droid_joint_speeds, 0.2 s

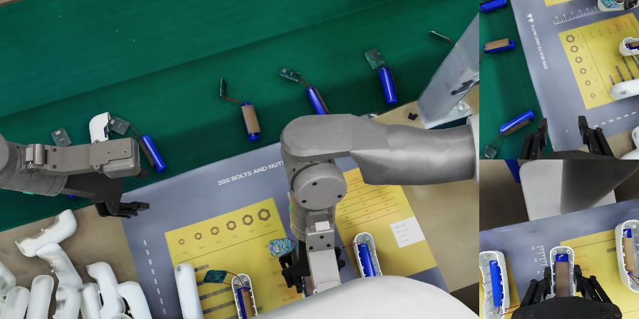R joints 53 42 -92 -108 -14 -16 78, 166 -111 49, -42 6 -90, 16 99 -1, 28. L joints -80 47 114 -86 -42 -1 -49, 371 88 91, -15 -62 -77, -97 24 0, 42. Camera 124 15 889, 29 -10 -95, -32 -95 0

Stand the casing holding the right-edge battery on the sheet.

[0.35, -0.16, -0.64, 0.15, 0.00, -0.08, -0.44, 1.00, 0.00, 0.00, 0.00, 0.00, 0.00, 0.00, 0.00, 0.41]
